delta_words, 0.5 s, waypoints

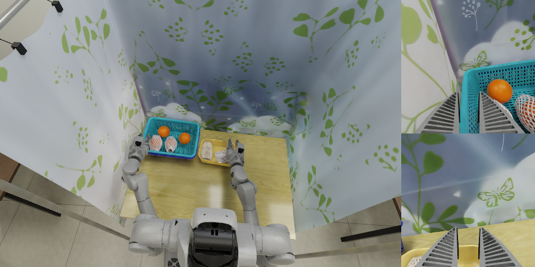R 224 1175 669, 5 44 90, 98 17 -14, 37. L -321 1148 688, 1 45 89, 97 20 -11, 34. Camera 1333, 2 85 52, 100 -2 0

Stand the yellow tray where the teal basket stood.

R right 23 down 18 near 14 tipnear 4 tipleft 3 open 1 L right 5 up 15 near 17 tipaway 0 open 1
